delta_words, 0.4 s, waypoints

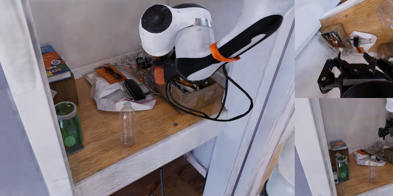R 42 459 794, 6 74 67, -96 24 -18, 88. Camera 756, 0 60 80, 100 0 0

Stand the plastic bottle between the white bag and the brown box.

R left 98 down 63 near 120 tipnear 2 ccw 12 tipleft 14
